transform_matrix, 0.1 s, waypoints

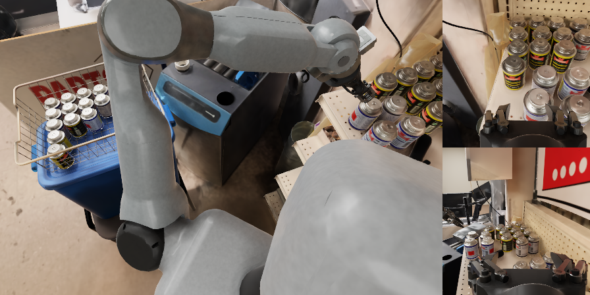R 293 -581 290, 85 45 -27, 48 -88 1, 89. L 576 -60 146, 54 -43 -72, -62 -79 1, 62. Camera -32 55 714, 42 22 -88, 46 -89 0
right matrix: 0.236 0.475 0.848 0.293 0.140 -0.880 0.454 -0.581 0.962 0.012 -0.274 0.290; gripper: 0.089
left matrix: 0.574 -0.615 0.541 0.576 -0.437 -0.788 -0.433 -0.060 0.693 0.012 -0.721 0.146; gripper: 0.062

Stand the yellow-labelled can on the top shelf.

left matrix: 0.642 -0.510 0.572 0.610 -0.367 -0.860 -0.355 0.019 0.673 0.018 -0.740 0.121; gripper: 0.063
